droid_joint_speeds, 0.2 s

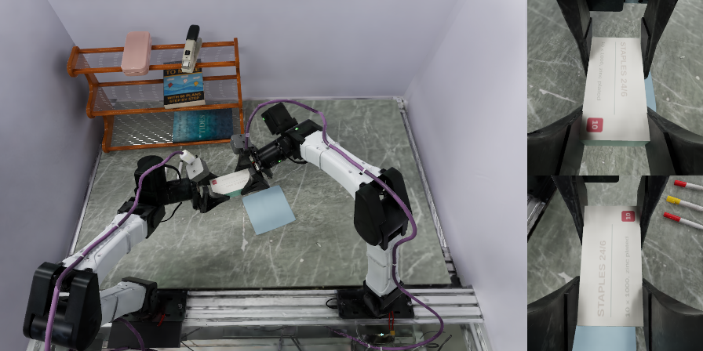R joints 34 114 97 -46 -62 -60, 293 57 189, -32 85 -43, 94 35 0, 54. L joints -12 69 32 14 54 18, 275 105 182, 34 -92 -21, -94 -35 1, 55. Camera -135 4 952, 50 -1 -86, -1 -100 1

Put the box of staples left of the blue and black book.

[-0.01, 0.00, 0.01, 0.01, 0.00, 0.01, 0.08, -0.01, 0.01, 0.00, -0.04, -0.04, -0.01, 0.85]
